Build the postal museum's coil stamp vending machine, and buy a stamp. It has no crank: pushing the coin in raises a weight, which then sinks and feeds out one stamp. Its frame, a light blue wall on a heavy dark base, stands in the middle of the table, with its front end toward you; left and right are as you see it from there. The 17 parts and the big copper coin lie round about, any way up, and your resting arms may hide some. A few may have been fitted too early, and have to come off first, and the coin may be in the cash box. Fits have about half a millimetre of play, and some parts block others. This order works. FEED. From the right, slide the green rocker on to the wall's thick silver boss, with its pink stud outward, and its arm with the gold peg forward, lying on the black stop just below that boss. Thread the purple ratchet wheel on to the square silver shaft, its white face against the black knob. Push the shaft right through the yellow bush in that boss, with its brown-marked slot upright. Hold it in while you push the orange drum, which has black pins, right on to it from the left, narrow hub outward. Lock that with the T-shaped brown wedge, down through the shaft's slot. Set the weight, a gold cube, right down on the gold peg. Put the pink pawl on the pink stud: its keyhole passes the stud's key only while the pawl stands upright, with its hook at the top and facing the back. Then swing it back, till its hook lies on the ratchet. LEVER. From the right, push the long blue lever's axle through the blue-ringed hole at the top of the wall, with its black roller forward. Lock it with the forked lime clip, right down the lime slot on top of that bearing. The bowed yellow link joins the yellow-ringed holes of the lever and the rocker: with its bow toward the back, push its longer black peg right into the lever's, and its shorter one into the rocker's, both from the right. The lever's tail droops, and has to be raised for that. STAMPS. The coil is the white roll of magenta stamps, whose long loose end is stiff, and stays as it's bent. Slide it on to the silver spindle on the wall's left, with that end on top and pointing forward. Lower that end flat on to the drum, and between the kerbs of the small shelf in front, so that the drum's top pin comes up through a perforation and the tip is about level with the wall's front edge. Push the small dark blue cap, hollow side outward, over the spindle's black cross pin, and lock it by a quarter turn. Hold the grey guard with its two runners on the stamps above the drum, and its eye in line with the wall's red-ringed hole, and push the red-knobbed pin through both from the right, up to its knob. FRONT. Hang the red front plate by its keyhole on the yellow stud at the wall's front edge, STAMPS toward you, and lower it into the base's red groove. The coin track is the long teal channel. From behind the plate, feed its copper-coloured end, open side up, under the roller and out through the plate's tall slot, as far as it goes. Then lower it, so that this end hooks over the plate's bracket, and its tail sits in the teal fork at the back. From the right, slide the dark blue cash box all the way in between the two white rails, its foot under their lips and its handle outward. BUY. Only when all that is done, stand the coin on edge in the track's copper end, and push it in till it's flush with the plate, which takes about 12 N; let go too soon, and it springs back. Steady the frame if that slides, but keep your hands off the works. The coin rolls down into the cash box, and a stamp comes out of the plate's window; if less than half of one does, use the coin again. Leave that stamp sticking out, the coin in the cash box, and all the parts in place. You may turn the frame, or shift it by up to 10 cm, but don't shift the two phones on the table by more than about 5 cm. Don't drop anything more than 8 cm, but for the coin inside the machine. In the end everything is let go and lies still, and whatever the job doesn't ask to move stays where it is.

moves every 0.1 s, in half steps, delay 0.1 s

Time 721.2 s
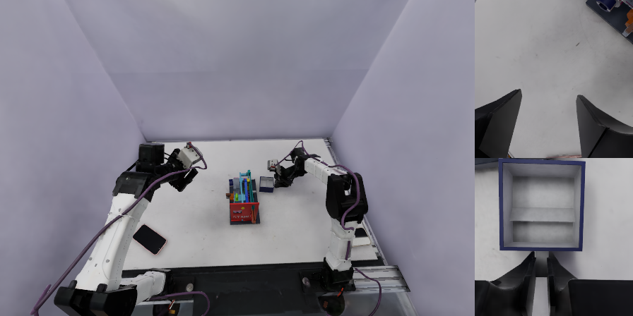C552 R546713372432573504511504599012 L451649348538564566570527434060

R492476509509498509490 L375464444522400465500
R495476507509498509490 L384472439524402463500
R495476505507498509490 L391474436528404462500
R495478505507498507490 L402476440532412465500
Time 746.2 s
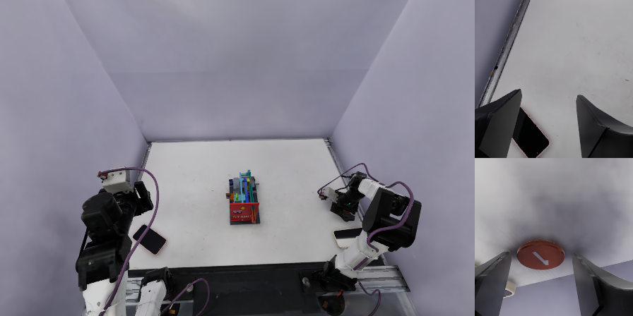C552 R629721337500600500544500590060 L418641324477537590597500525060

R500492502500500500478
R500492502500500500490
R500492502500500500490
R500492502502500500490
R499494504
R499494504
R499494504
R499494504
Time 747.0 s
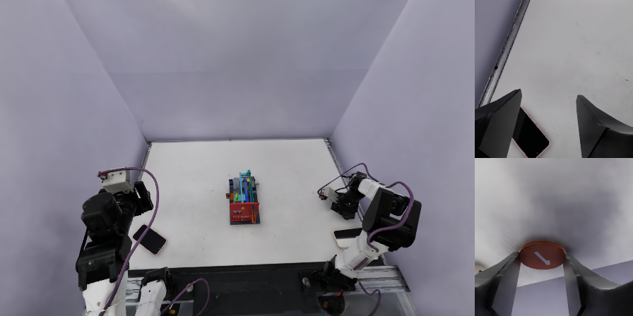C552 R629721337500600500544500590045 L418641324477537590597500525060

R499494504
R501494506
R501494506
R501494506
R501494506
R501496504
R501496504
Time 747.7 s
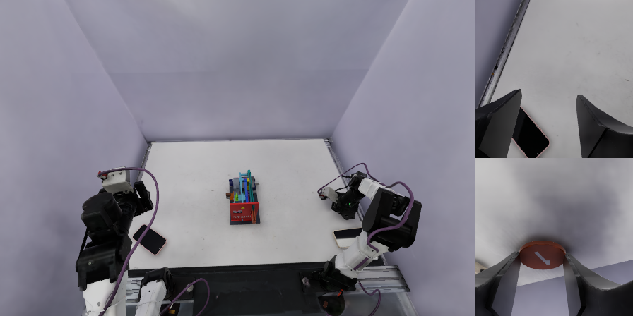C552 R629720337500600500544500590045 L418641324477537590597500525060

hold
hold
R498492502
R495484503
R495476503
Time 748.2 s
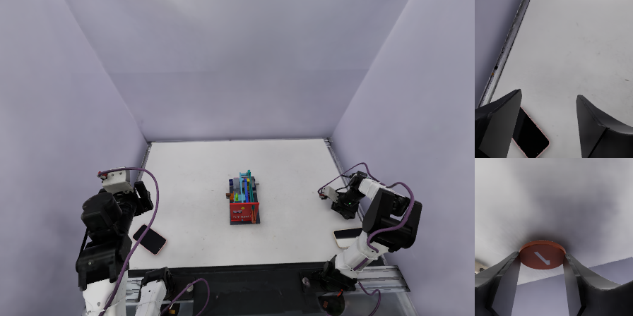C552 R629719337500600501544499590045 L418641324477537590597500525060

R494472501
R492472497
R491474494
R491482492
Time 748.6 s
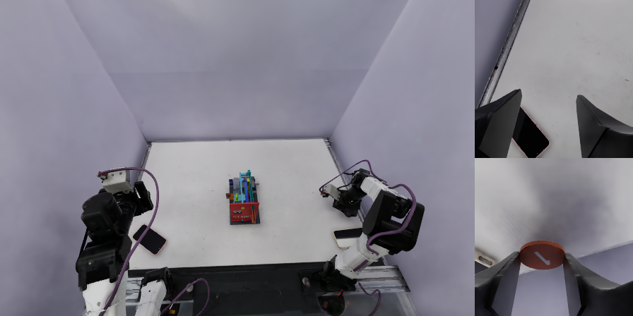C552 R629715338501600503544497590045 L418641324477537590597500525060

R491492492
R491498492
R493502495
R492502497
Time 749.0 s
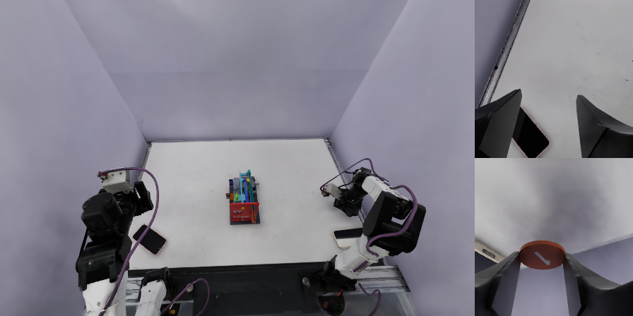C552 R629713338500600502544498590045 L418641324477537590597500525060

R492502497
R494502499
R494502499
R496502499
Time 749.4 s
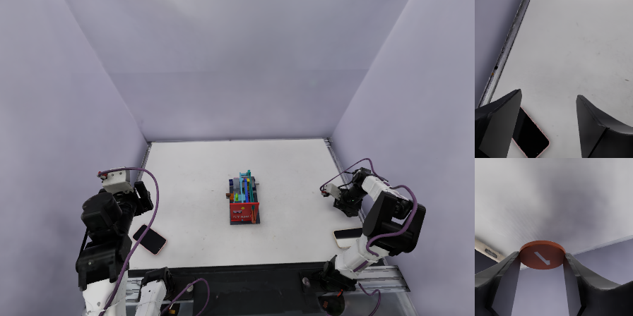C552 R629713337500600501544499590045 L418641324477537590597500525060

hold
hold
hold
R490500500498504500490 L523490520491520507493
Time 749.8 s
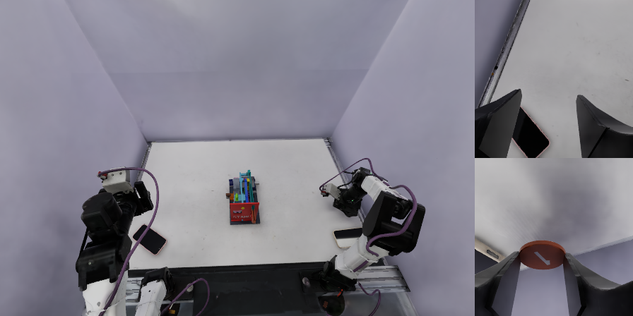C552 R628713337500600501545499589045 L418641324477537590597500525060

R480498501498506500490 L546478540484538512493
R461496502492522499490 L580462572477560517488
R449494502488536498490 L603464593471574520493
R435492502484552497490 L624474599468582523488
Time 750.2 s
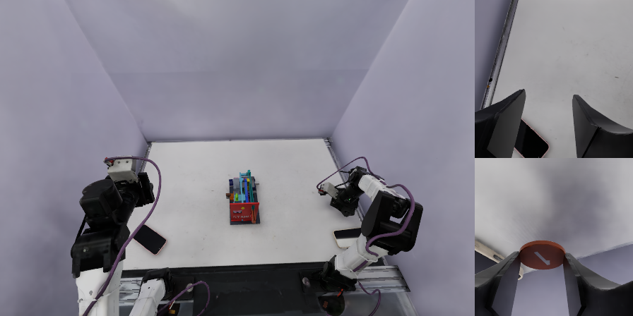C552 R624713338499600500548500588045 L424634332490540591600505508050

R428498495478566497490 L632482596470584524492
R419506487472578498490 L643496584474584524488
R414508482468588499490 L649502570478582523492
R412506482464596496490 L657510560482582521488
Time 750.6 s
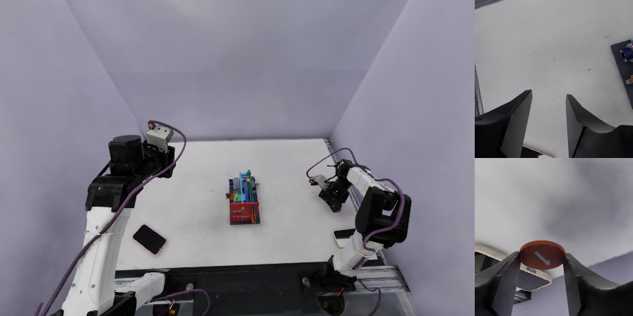C552 R612711341498600494569505572045 L445629351521552583594513468036

R408504481464602496490 L662520552484580522492
R406504481462608496490 L663538544486578522495
R400504480460610498490 L665548534488576522500
R402504480460612498490 L662558524494574523500
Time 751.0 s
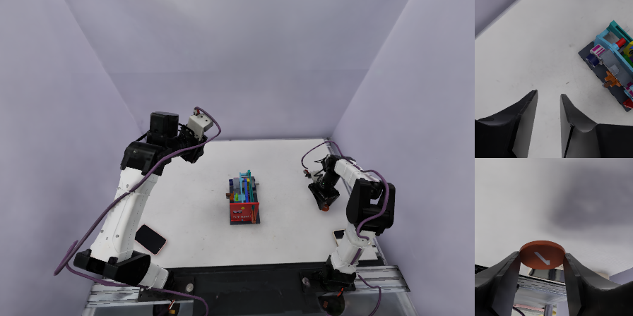C552 R599710342494598483593511534045 L471629362544559568574519435027

R404504483458614499490 L661562518498572522500
R409504483458614499490 L659570509502568523500
R417504487458612499490 L659574505507566521500
R427504490460610498490 L658580499513564520500
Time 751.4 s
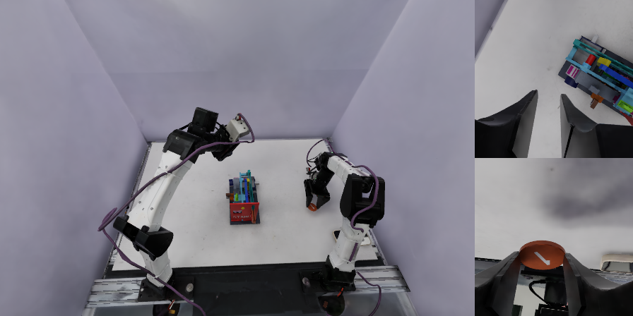C552 R586710342483595474597513482045 L497637367558564551546525415027

R435504492460606500490 L656582497517562521500
R448506494462600500490 L657580495525560518500
R457508489461596502490 L658574499534558516500
R472512485464588500490 L656576497542556515500
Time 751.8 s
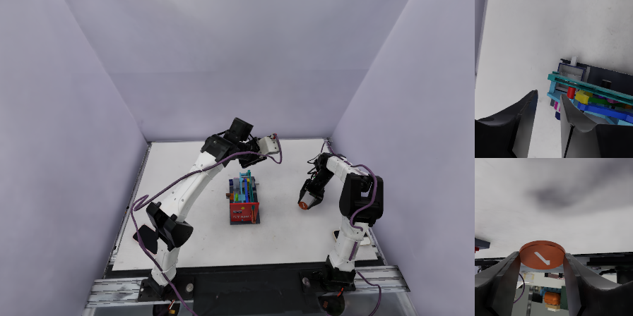C552 R577710343470591472578507438045 L522651364564568536517533407027

R485510492469582501490 L653580496548552514500
R496506497476572500490 L645592495556546515500
R500500502482562499490 L639602492562542518500
R500496502490544500490 L620604487570534517500
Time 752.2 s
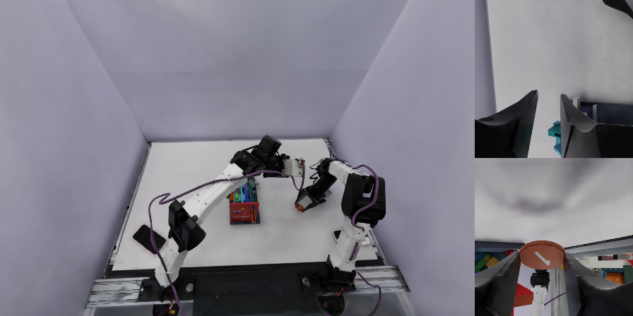C552 R574712341460587472550495414045 L546662359569565531490551415027

R500496500494528501490 L602594484577530514500
R503498496496516501490 L574592469577524512500
R503500494498510502490 L555568460580522509500
R506500491498506502490 L535546449581520503500
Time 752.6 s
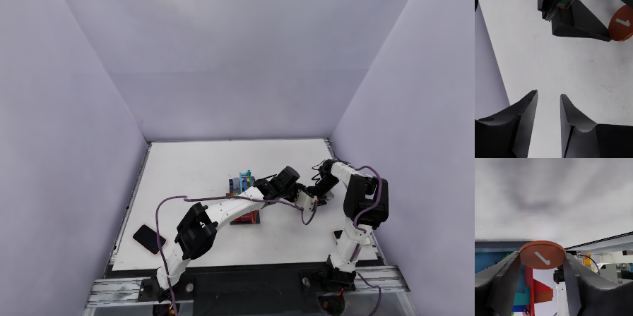C552 R573711342457587475539492408045 L560685351567565536468569435027

R506500491 L520524436581520499500
R506500491 L505516434569518499500
R505500495 L496514437557518501500
R501498496 L508502477541510496500
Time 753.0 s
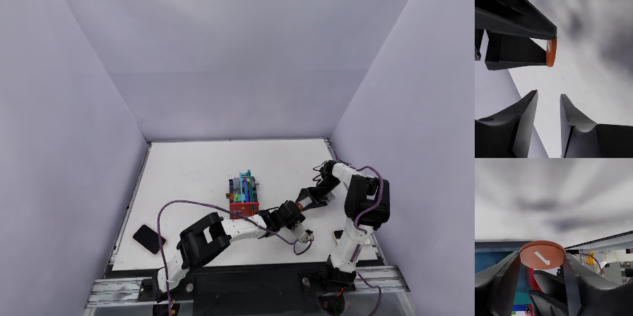C552 R574711341456586475537492407045 L562703336567560543453580462027

L520496513529504495500
L521482532520498491500
L512494528513498496500
L499504520508498501500
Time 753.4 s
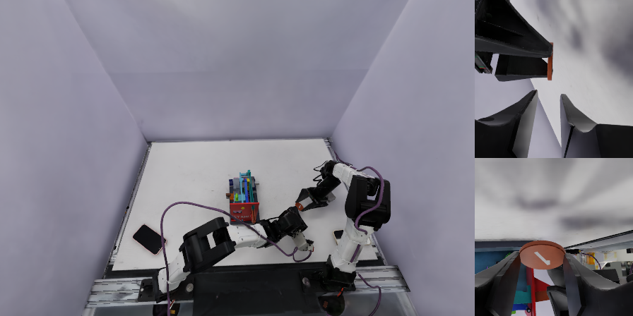C552 R574711341456586475536492407045 L566703333571552547454585474027

L495502515506498501500
L495502515
L495504515
L494504513
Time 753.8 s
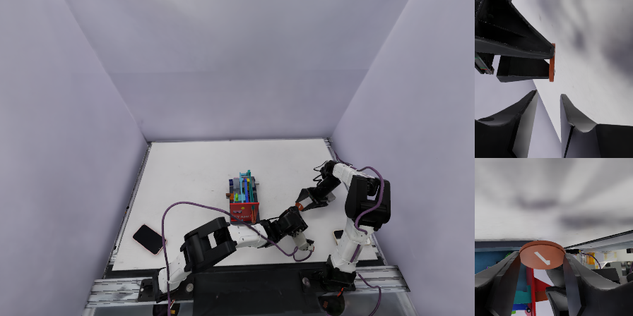C552 R574711341456586475536492407045 L566703334571551548455586476027

L494506513
L494504509
L497504504
hold
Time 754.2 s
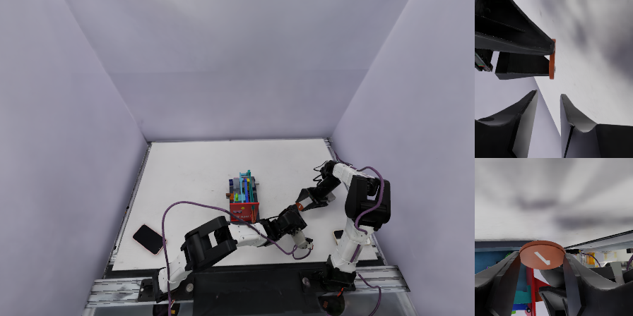C552 R574711341456586475536492407045 L566703336570551550455586477027

L501502496
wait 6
L508508503
L513514508
L520516513
L524514516
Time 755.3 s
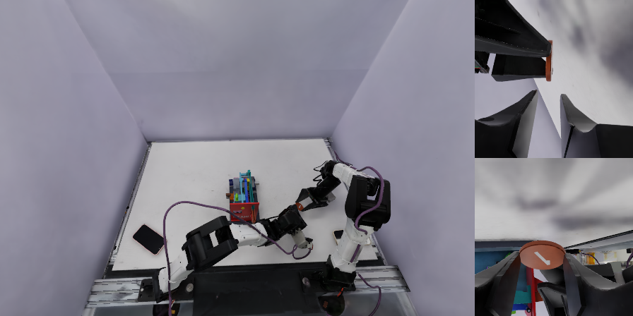C552 R574711341456586475536492407045 L566705336570551550454586476027

L526508516
L523506518
L516502515
L512506514500500500500
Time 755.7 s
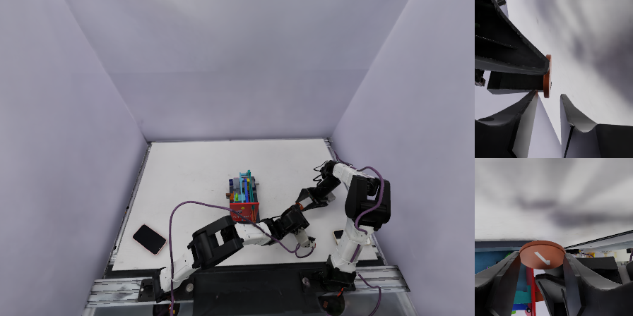C552 R574711341456586475536492407045 L570707338571551550455586477027

L510506516
L512506516
L512508516
L512508516
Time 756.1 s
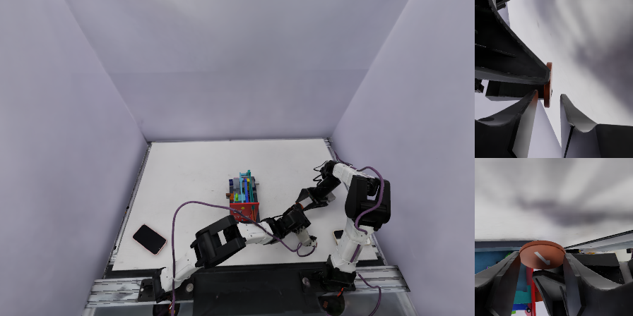C552 R574711341456586475536492407045 L572708339571550550455586477027

L512508516
L506506513
L501506508
L497504506
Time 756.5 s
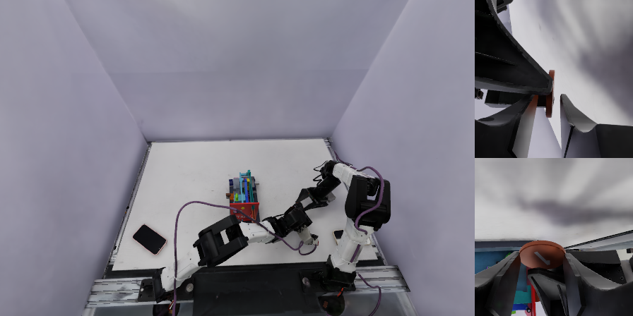C552 R574711341456586475536492407045 L574709341571549551456587477027

L497504506
L497504506
L497504506
L497504504
L500502502
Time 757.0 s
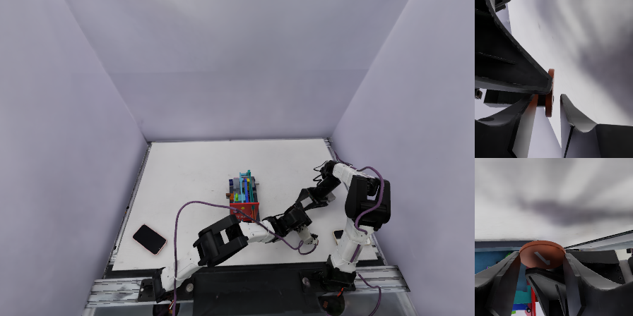C552 R574711341456586475536492407045 L574709341570550551456587477027

L500504500
hold
hold
hold
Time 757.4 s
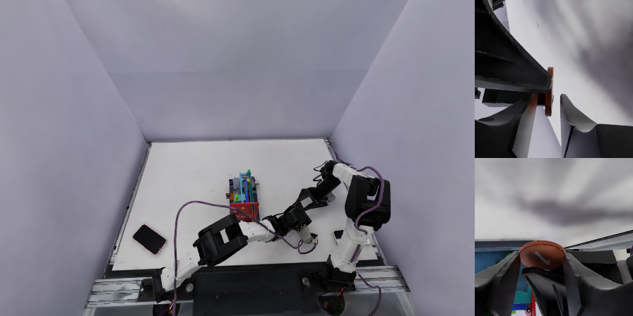C552 R574711341456586475536492407045 L573709342570551551455586477027

hold
L500500498500500500474
L500500498500500500474
L500498500500500500483
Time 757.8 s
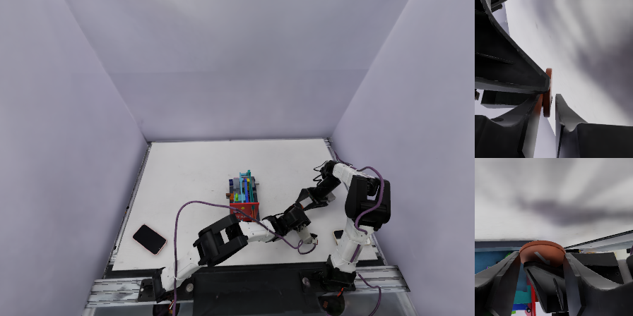C552 R574711341456586475536492407045 L573710342570551550454586476011

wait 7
R500502500
hold
R500500500500500500524
R500500500500500500524
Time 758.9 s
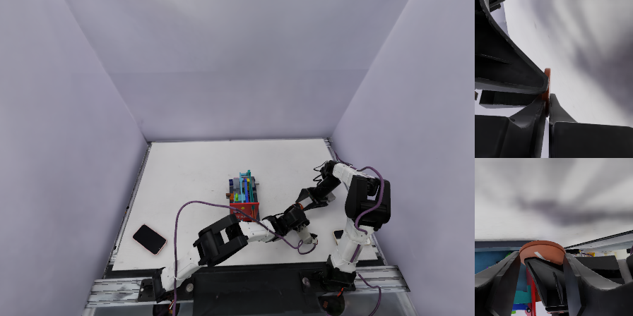C552 R574711341456586475536492407046 L573710342570551550454586476005

R500500500500500500521
R502502502
R501502504
R501502504
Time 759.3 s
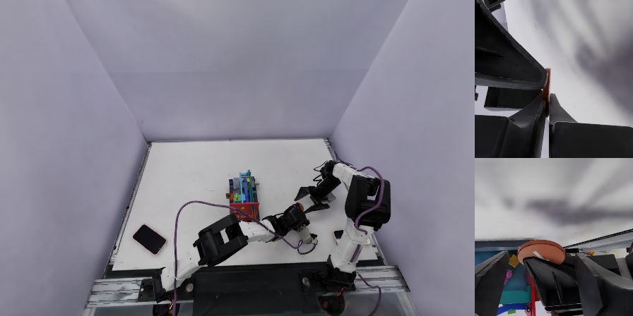C552 R574711341455586475536492407068 L573710342570551550454586477005

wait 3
R504492503
R508484499498500500500
R514472504
R519460509
R527452519
R533448520502500498500
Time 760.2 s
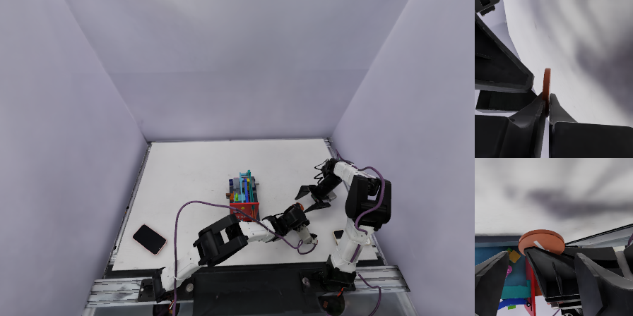C552 R575707342455586475537492407068 L573710342570551550454586477005

R527462510
R516480501
R507494493
R505498495
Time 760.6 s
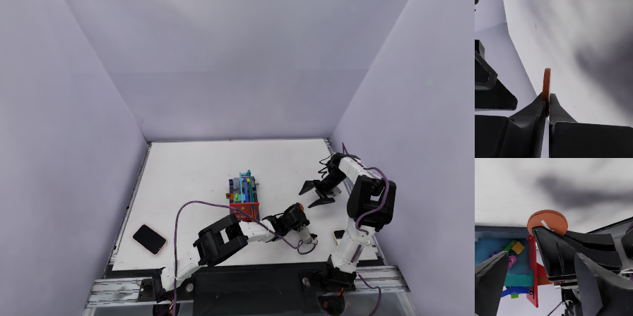C552 R578702344455586476537493407068 L573710342570551550454586477005

R506498499
R506500499
R506500501
R506500503
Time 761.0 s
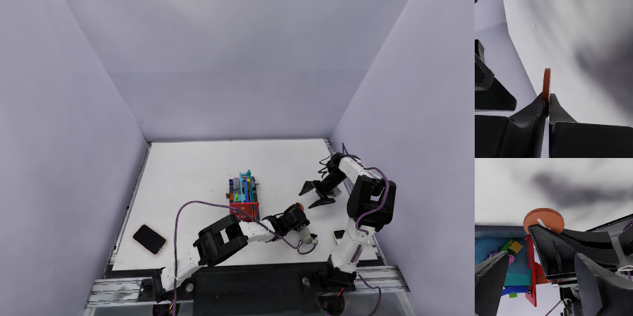C552 R578702344456586475537492407068 L573710342570551550454586477005

R504500503
hold
hold
hold
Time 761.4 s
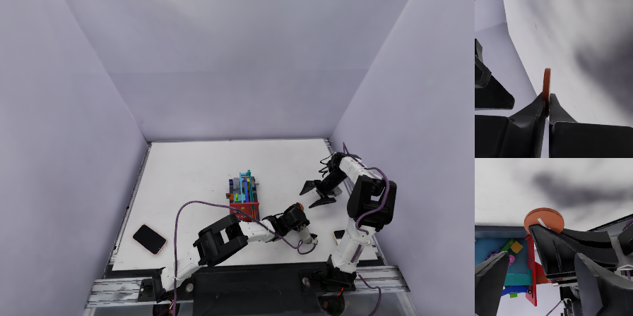C552 R578701344456586475537492407068 L573710342570551550454586477005

hold
hold
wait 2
L483488495501498516496
L465474490501496533496
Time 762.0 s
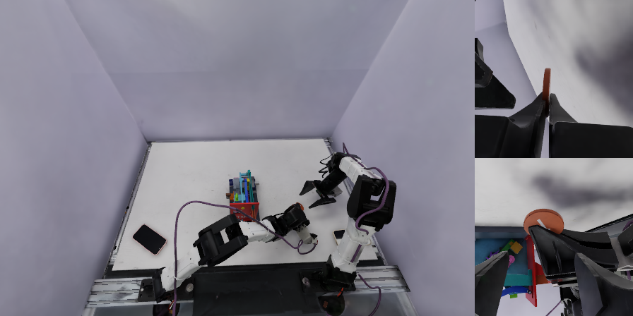C552 R578702344456586475537492407068 L573710342570551550454586476005

L442446483506494550496
L427410478513494559496
L411380474520496566496
L402376464521500572496
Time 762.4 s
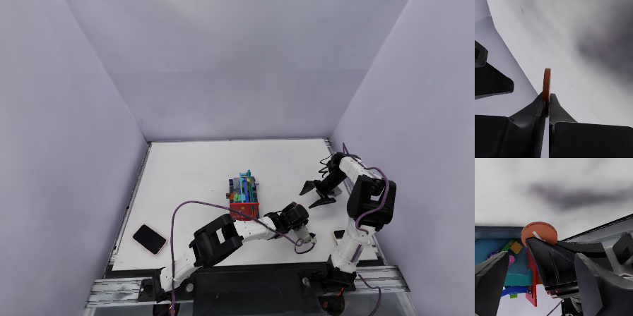C552 R578702344456586475537492407068 L567704341558562552441576475005

L384388453522502580496
L366404450520504588496
R515482506515490496500 L350408450520504592496
R528462513530480493500 L344400453522506593496
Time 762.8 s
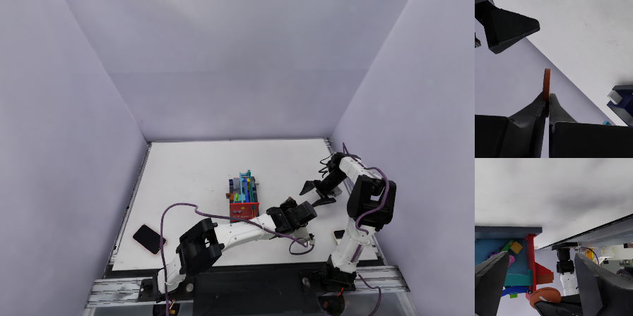C552 R578702344456586475537492407068 L556684336541571558422560481005

R536440516553466482500 L340392452522510591496
R536416516573456473500 L335388453524512591496
R534400514589450466500 L343396455523512585496
R533400509593448460500 L353404458524514581496
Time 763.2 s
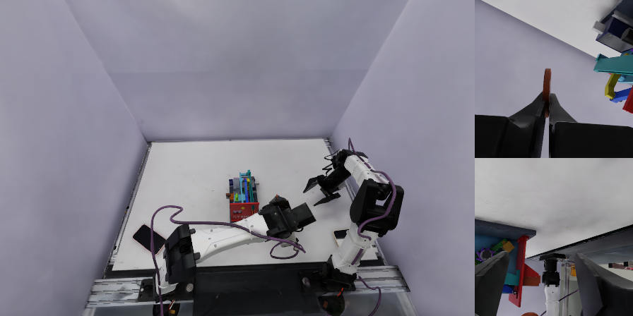C552 R583694345464593489549508413068 L538668331520575563407535488005

R536412506590448456500 L378432464521512568496
R535418510587448451500 L399454472519512558496
R537416512588450445500 L432498481515510543496
R536408516588452441500 L453542488513508534496
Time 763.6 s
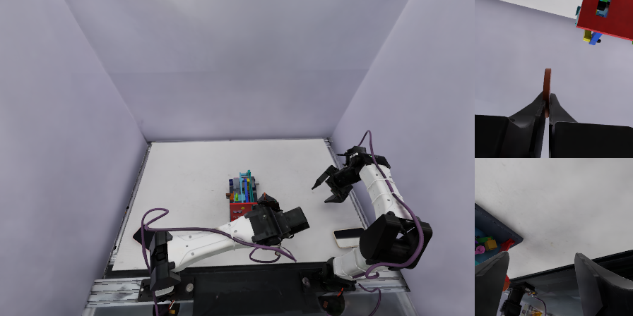C552 R587679343481596522569529434068 L524656326508573568402517494005

R537400512589456437500 L463580490509506532496
R537390512590458433500 L471594491508506528496
R538384506588464429500 L479580493507506521496
R536378500587468427500 L483558493508506515496
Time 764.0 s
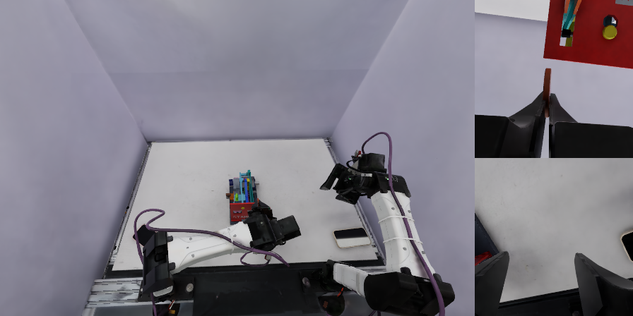C552 R591665339497583555588529461068 L519668325501573568400506495005

R533378493582476430500 L485544495508506513496
R530380489578482433500 L479548495508504515496
R524398490567488446500 L479542495505504519496
R518416491556492456500 L478534497505504521496
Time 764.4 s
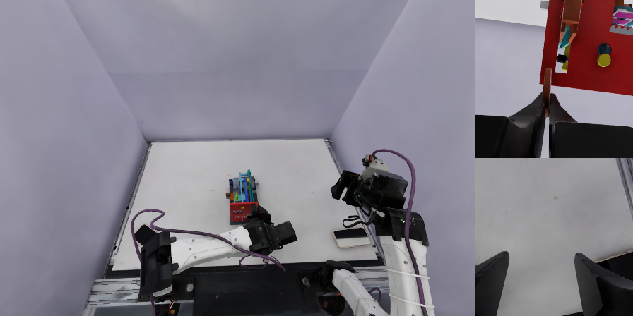C552 R595651332510558581597511480068 L519674324502573569400507496005

R513440506539496470500 L480520499505504519496
R509454518529498480500 L480518499505504519496
R506468527520498489500 L478518498505504521496
R504472525517498493500 L478518498505504521496
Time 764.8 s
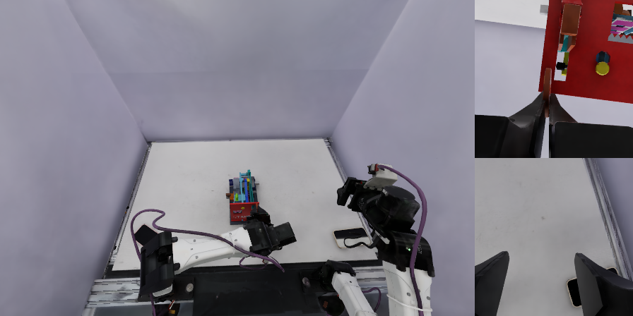C552 R596645329515544589599501483068 L519675324502572569400507496005

R502470523517498493500 L478514498505502519496
R502470523517498493500 L484506499504502515496
R503472521517500495500 L490502498502500511496
R501474518515500496500 L492500499503500507496
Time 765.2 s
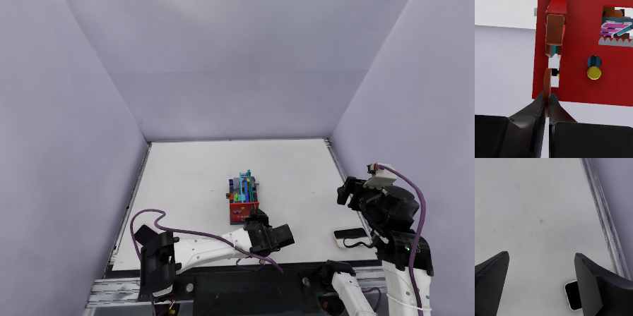C552 R596644330515542590599499484068 L517677324499572570400502497005

R502478512512500498500 L494500499
R501482508508500499500 L496502499
R501490504
hold
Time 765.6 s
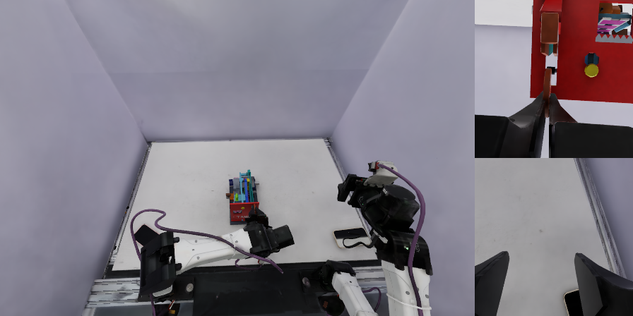C552 R596641332516537592599499484068 L517677324498571571400500498005

hold
hold
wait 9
L500506502
L499510504498498500496
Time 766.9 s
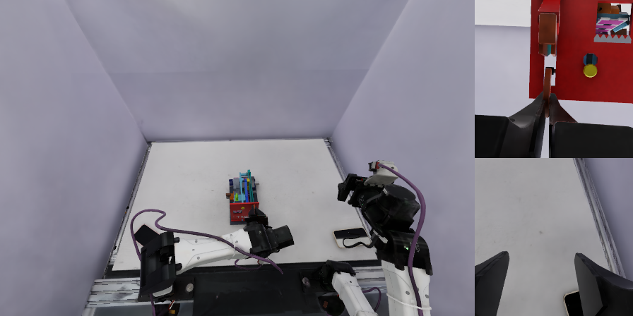C552 R596641332516536592599499484068 L516677324498570571400499498005

L499514504
L499516504498496498496
L502516502
L502514502
